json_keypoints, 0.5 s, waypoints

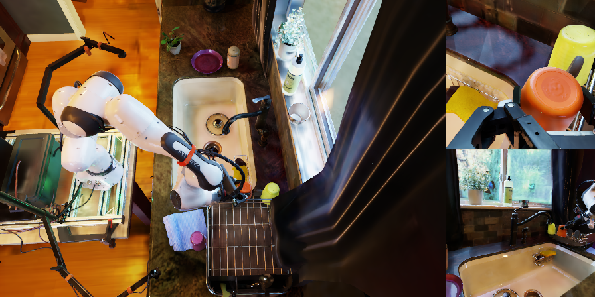R 642 -153 135, 76 30 -58, 44 -89 11, 63. Camera 522 -549 1284, 3 45 -89, 100 -3 2
{"arm": {"points": [551.3, -189.0, 204.3, 623.9, -116.0, 130.2, 660.5, -189.5, 139.6]}}

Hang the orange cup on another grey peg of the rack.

{"arm": {"points": [551.8, -189.5, 203.8, 633.2, -131.3, 134.2, 652.7, -169.2, 138.5]}}
